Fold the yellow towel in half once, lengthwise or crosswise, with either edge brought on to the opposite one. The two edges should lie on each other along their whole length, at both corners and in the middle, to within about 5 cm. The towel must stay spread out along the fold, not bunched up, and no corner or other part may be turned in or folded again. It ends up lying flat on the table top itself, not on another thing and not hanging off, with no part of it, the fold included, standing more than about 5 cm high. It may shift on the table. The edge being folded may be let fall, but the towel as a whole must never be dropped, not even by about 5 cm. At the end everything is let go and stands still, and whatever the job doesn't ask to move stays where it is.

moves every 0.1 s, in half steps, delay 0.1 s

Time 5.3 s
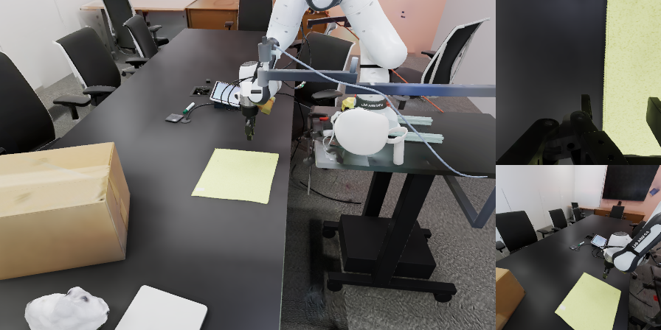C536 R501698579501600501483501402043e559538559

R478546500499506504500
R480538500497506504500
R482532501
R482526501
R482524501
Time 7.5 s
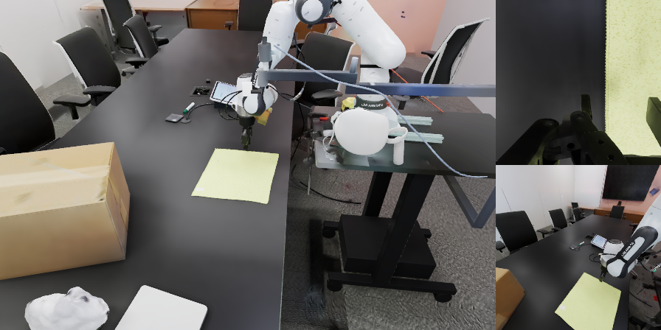C536 R497709579500600500480500402043e552548561

R502514502
R501518504
R501516504
R499514504
R499512504
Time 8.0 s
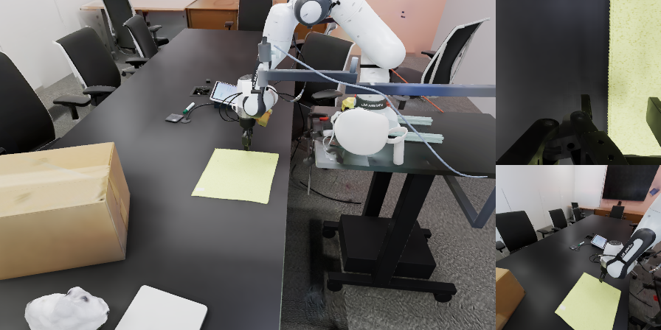C536 R498712579500600500480500402043e551550561

R498510502
R498510502
R498510500
R500512500
R500512500
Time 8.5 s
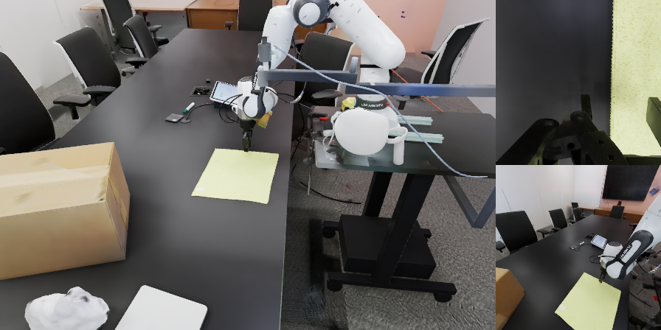C536 R498713580500600500480500402043e550551562

R500512502
R498510502
R498510502
R498510502
R498510500
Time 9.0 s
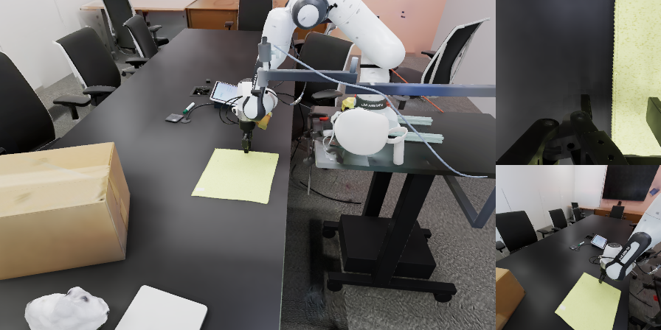C536 R498715580500600500480500402043e550553562

R500512500
R500512500
R500512502
R498512502
R500500500
